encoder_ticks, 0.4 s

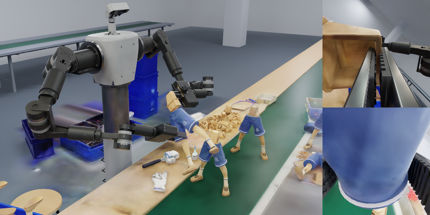R joints -45 39 31 -91 121 32 -100, 594 -243 330, 43 83 -36, 82 -19 54, 63. L joints -128 -101 135 -72 -112 54 38, 488 -155 492, -25 -95 20, -72 31 62, 3. Camera 1326 -1485 1000, -52 78 -34, 83 56 0
1534,2495,2400,1008,3420,2409,910,63,591,896,3582,1224,776,2662,2480,3

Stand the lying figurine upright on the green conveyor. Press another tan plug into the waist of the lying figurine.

1534,2495,2400,1008,3420,2409,910,23,589,896,3597,1226,766,2643,2488,0
